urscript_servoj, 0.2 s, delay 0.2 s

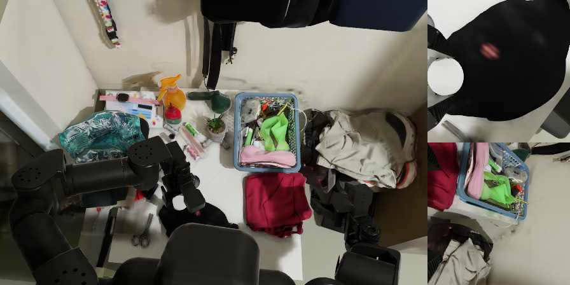R joints 24 -15 -30 -152 -8 72 39, 369 -328 165, 77 25 -59, 28 -96 -4, 94. L joints -68 45 -91 -115 -12 14 -85, 305 110 58, -25 0 -97, -54 83 14, 49. Camera 31 -3 1218, 39 2 -92, 9 -100 2
servoj([0.4190, -0.2634, -0.5199, -2.6557, -0.1387, 1.2531, 0.6884]) # right
rq_move(0) # right
servoj([-1.1796, 0.7916, -1.5844, -2.0043, -0.2065, 0.2494, -1.4898]) # left
rq_move(122) # left

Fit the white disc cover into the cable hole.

servoj([-1.2161, 0.7884, -1.5825, -2.0690, -0.2879, 0.3236, -1.4943]) # left
rq_move(137) # left
